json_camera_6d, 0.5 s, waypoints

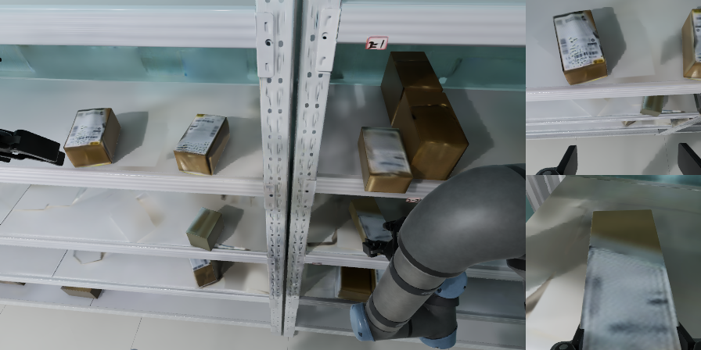R 348 194 945, -8 -5 100, 99 -13 8, 72. L -358 -27 497, 8 21 97, 99 7 -10, 88. Camera 530, -3 -66 -75
{"right": {"position": [0.348, 0.194, 0.945], "rotation": [-0.126, -0.990, -0.059, 0.989, -0.130, 0.076], "gripper": 0.072}, "left": {"position": [-0.358, -0.027, 0.497], "rotation": [0.094, -0.975, 0.200, 0.992, 0.075, -0.101], "gripper": 0.088}}

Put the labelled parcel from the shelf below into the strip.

{"right": {"position": [0.317, 0.189, 0.763], "rotation": [-0.364, -0.927, -0.093, 0.877, -0.374, 0.301], "gripper": 0.032}, "left": {"position": [-0.358, -0.027, 0.497], "rotation": [0.094, -0.975, 0.200, 0.992, 0.075, -0.101], "gripper": 0.088}}
